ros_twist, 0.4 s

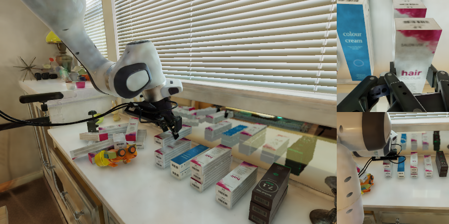R 647 12 111, 37 2 -93, -8 100 -1, 45. Camera 215 -469 388, 63 72 -28, 75 -66 -2

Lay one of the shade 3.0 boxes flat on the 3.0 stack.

twist: {linear: {x: 0.000, y: 0.001, z: -0.037}, angular: {x: 0.00, y: 0.00, z: 0.00}}
gripper: {position: 0.005}
